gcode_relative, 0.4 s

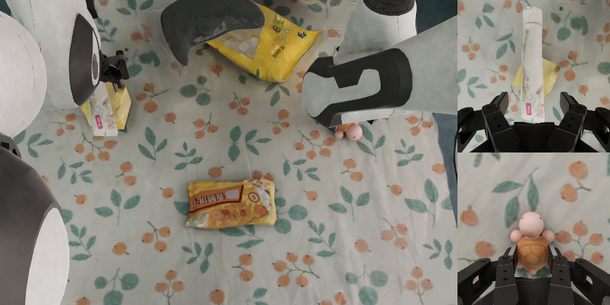R 584 -215 24, 0 0 -100, -64 76 0, 36. L 580 243 136, 16 4 -99, 25 -97 0, 68. Camera 101 8 870, 43 0 -90, 0 -100 0

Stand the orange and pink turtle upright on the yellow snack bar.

T1 G91 G1 X-20.9 Y28.0 Z39.7 A-0.1 B0.2 C8.5 S20.9
T2 G91 G1 X0.0 Y0.0 Z0.0 A0.0 B0.0 C0.0 S68.0
